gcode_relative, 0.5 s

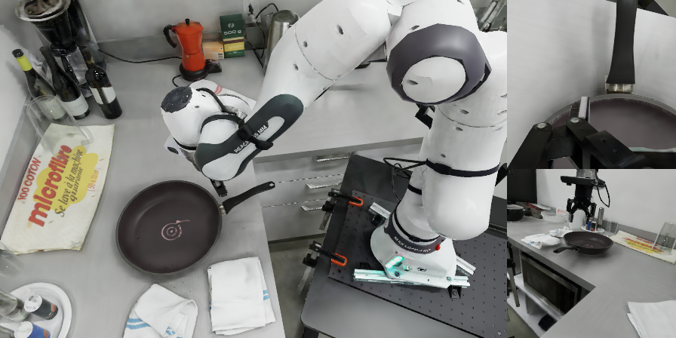R 508 51 179, -13 -12 -98, -69 72 0, 75. Camera 220 507 976, 22 -55 -81, -93 -38 0

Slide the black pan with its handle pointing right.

G91 G1 X-20.7 Y-17.3 Z-50.6 A0.4 B-0.1 C0.1 S60.1
